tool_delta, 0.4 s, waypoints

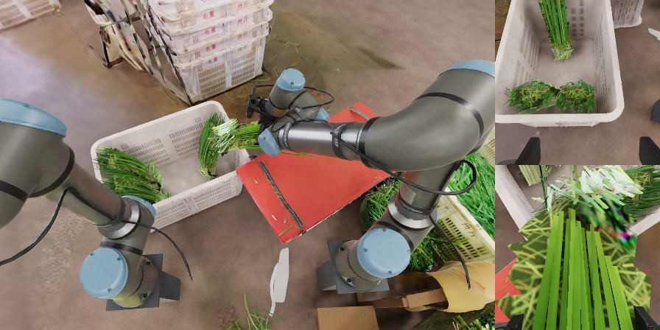R 20 875 608, -33 94 4, 14 1 99, 86. L -716 721 374, 51 82 24, 42 0 -91, 88. Camera 1387, -2 88 48, 100 2 0

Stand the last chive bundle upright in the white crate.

R642459572515492455460 L500500500500500500500
